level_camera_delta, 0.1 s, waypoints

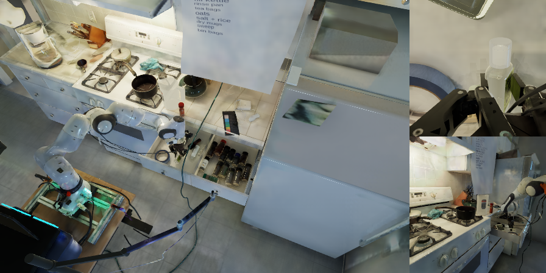R -189 1602 932, -7 97 -22, 91 -2 -40, 33. Camera 1638, 0 82 57, 100 0 0

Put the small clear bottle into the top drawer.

R499513494499501502467
